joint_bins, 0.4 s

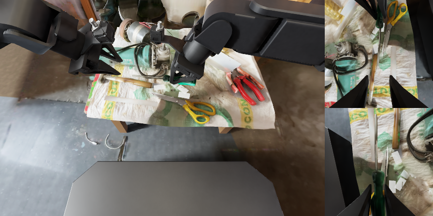R joints -74 30 83 -110 -79 -2 69, 489 -4 129, 5 41 -91, 97 -24 -5, 21. L joints 65 -56 -65 111 59 -46 -47, 493 144 169, 22 -59 -78, -93 11 -34, 33. Torso joints 340. Base. Camera 219 26 431, 50 1 -87, 0 -100 -1

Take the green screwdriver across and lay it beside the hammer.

128 121 129 134 127 136 127 0 128 133 126 135 132 138 121 87 128 128 128 128
